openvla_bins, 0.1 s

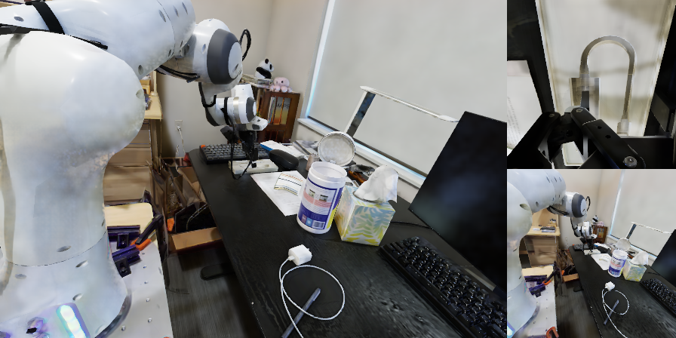R -10 -28 1112, 11 86 50, -37 -43 82, 63. Camera 472, 13 -89 -43

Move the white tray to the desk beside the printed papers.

128 128 128 128 128 128 182
